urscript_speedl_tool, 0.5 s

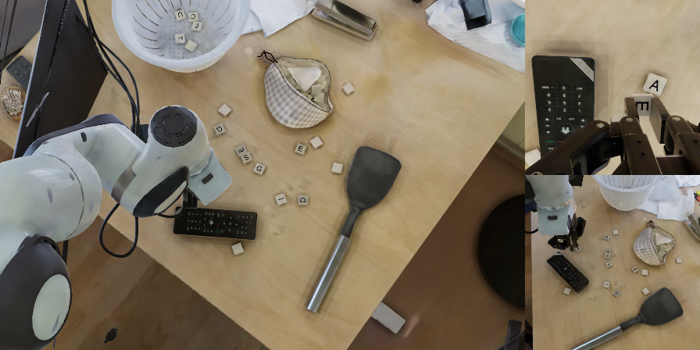R -133 1366 345, 1 100 -1, 4 1 100, 17. Camera 1421, 0 97 26, 100 0 0

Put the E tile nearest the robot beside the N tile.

speedl(in_tool([0.080, 0.017, 0.054, 0.00, -0.01, -0.04]), a=5)
rq_move(255)
